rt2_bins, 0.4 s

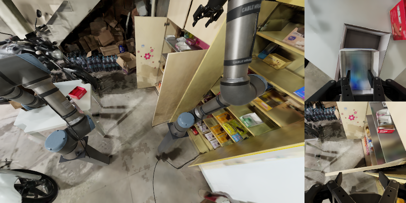R 379 -483 907, 45 0 -89, 1 -100 0, 88. L 490 643 121, 0 0 -100, 76 -65 0, 45. Camera -274 -24 1078, 57 -21 -79, -21 -97 11

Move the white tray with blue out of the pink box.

0 128 128 128 128 128 128 0 107 224 128 129 127 154 7
